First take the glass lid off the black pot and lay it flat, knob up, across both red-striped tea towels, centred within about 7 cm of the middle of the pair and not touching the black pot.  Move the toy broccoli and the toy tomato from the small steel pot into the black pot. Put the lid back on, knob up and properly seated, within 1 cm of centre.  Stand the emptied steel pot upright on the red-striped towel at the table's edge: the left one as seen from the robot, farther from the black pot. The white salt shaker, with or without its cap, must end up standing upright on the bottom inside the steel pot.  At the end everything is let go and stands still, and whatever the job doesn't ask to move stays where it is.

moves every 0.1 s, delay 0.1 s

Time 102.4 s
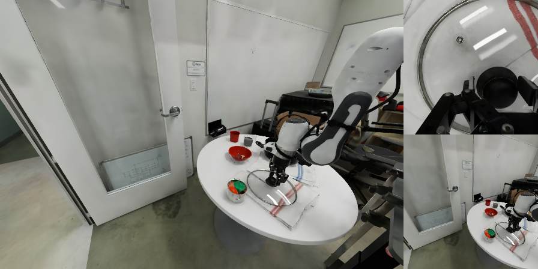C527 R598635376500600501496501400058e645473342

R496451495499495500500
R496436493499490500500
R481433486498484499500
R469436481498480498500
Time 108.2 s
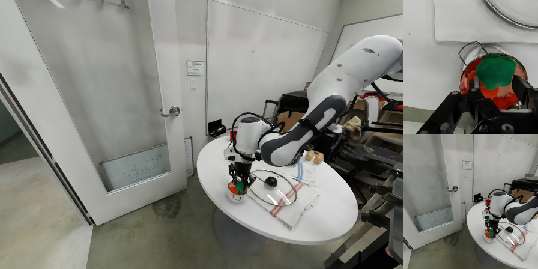C527 R547630362501600498564498423045e632490335

R495520504502500502460
R495520504501500501460
R496520504
R496519504
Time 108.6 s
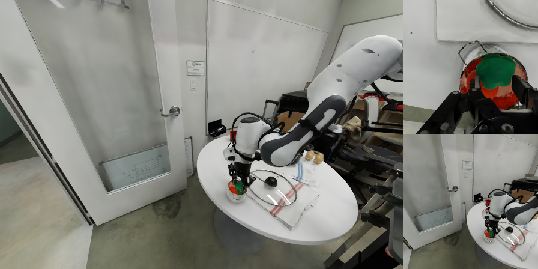C527 R546630362501600499564498424044e632491335

R497520503
R497520503
R497520503
R497520503
R497520503
R497520503
R498520503
R498520502
R498520502
R498520502
R496512502501500501514
R494505502501500501514
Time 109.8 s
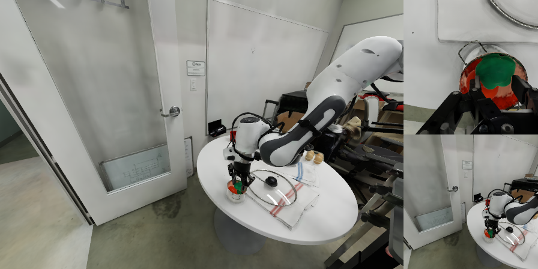C527 R546630362501600499564499424043e632491335

R494505502501500501514
R494505502501500501507
R493509503501511501500
R491513504501521501500
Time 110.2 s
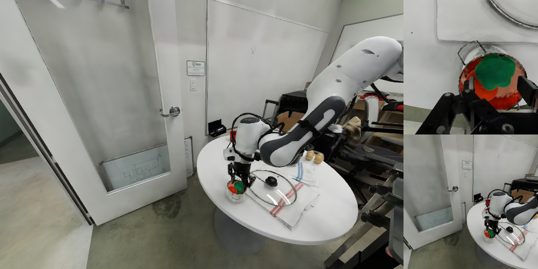C527 R546630362501600499563498423058e632492335

R494515503501520501500
R497515502501514501500
R497511501501508501500
R497508501501505501500
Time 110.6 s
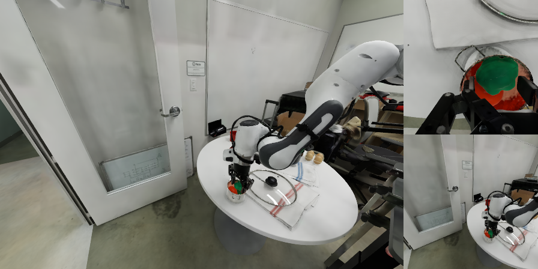C527 R546634362501600500553499415057e631493334

R496505502500504501500
R496503502500504501500
R496503502500504501500
R496503502500504501500
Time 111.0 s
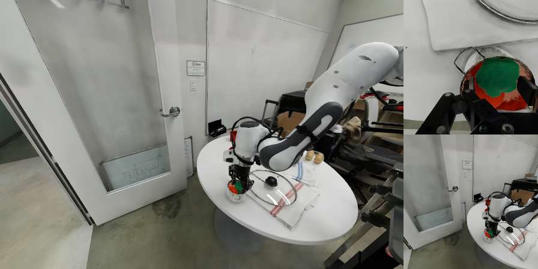C527 R546634363501600500552499414057e631494334

R496503501500503501500
R497503501
R498502500
hold
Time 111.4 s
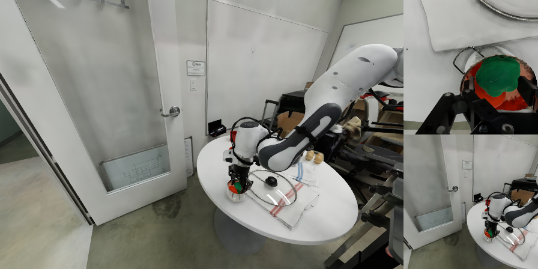C527 R545635363500600500549500413057e631495334

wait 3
R501498501
R502497502
R502497502
R502497502
R502497501500500500460
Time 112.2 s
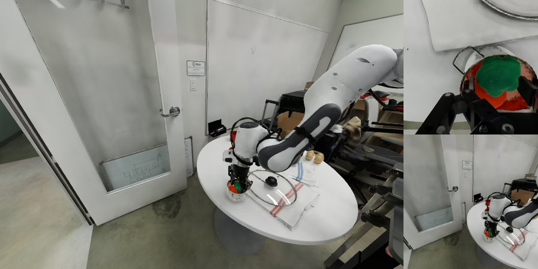C527 R545635363500600500549500413057e631495334

R502497501500500500460
R502498500500500500460
R502498500500500500460
R502498500500500500460
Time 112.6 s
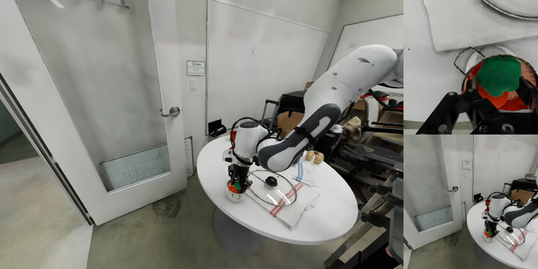C527 R545635363500600500549500413051e631495334

R502498500500500500460
R502498500
R502498500
R502498499
R502498499
R502498499
R502498499
R502499499
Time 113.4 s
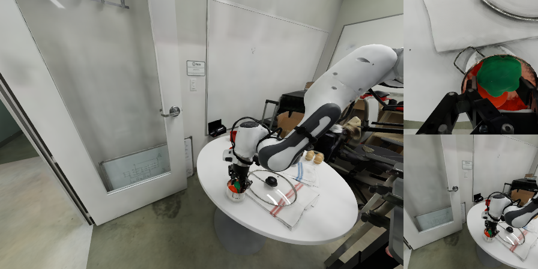C527 R545634364500600500549500413051e631495334

R502499499
R501500499
hold
hold
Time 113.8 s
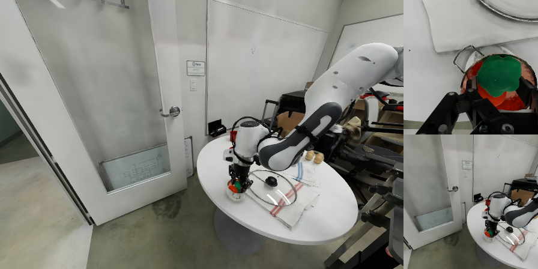C527 R546634364500600500549500413051e631494334

hold
R505491497
R511482494
R511468494
R509457496
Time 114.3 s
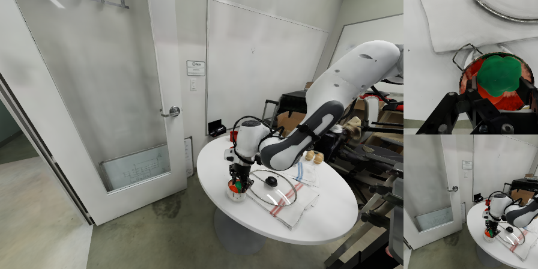C527 R547632363499600500549500413051e632490334

R507449497
R506445497
R514438501499503498490
R523433507498505497490
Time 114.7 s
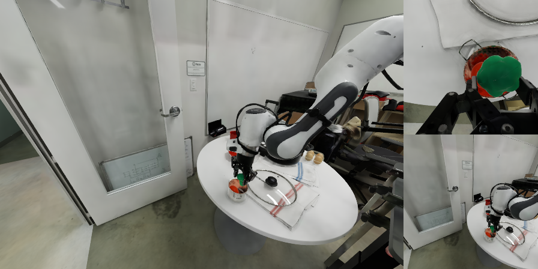C527 R547617364498600502549503413051e636478334

R540440521498506497490
R554450533498507497490
R569469543498507498490
R576485547497506498490
